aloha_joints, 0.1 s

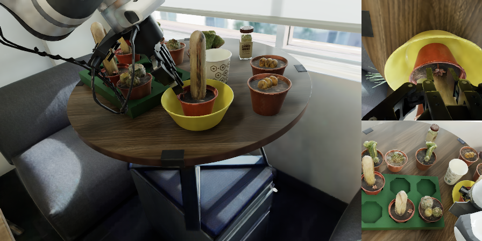R joints -16 3 -1 -135 -30 157 53, 564 -183 100, 29 -30 -91, 70 72 -1, 25. Camera 229 -578 379, 52 62 -59, 71 -70 -11
[-0.281, 0.054, -0.015, -2.349, -0.532, 2.744, 0.926, 0.29]

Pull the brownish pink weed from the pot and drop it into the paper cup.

[-0.286, 0.109, -0.025, -2.323, -0.561, 2.792, 0.947, 0.29]
